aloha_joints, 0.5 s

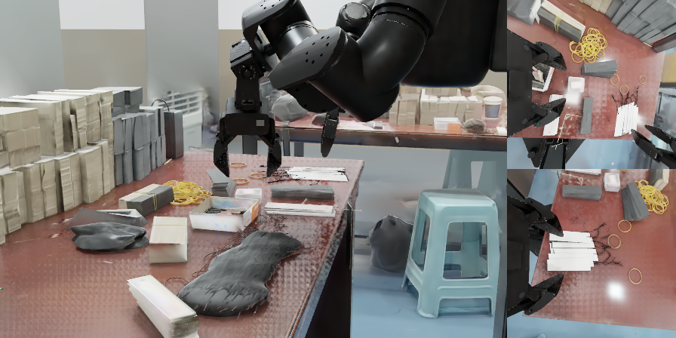R joints -36 -87 73 -131 -110 31 -36, 240 -281 37, 16 16 -97, 16 -98 -13, 91. L joints -24 34 -52 -129 -19 79 -61, 343 47 65, 10 -42 -90, -97 -22 0, 70. Camera 46 1201 354, 23 -95 -23, -97 -24 0
[-0.426, 0.599, -0.908, -2.248, -0.324, 1.383, -1.063, 0.76, -0.622, -1.523, 1.277, -2.280, -1.922, 0.544, -0.632, 0.99]

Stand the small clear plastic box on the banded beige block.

[-0.481, 0.546, -0.973, -2.167, -0.362, 1.371, -1.099, 0.75, -0.623, -1.520, 1.276, -2.278, -1.919, 0.542, -0.629, 0.99]
